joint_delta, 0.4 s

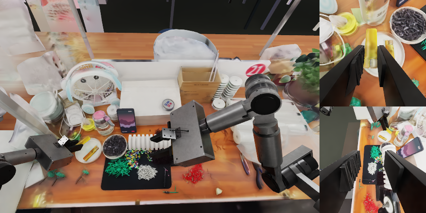R joints 159 -96 -87 -81 52 109 -30, 348 38 296, -1 67 -74, 100 0 -2, 38. L joints 75 91 -100 -106 -26 83 19, 444 380 68, 46 -36 -81, -63 -78 -1, 20. Camera 186 50 749, 56 -5 -83, -3 -100 3

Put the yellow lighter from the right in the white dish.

R500500500500500500500501 L511514500537507458525488
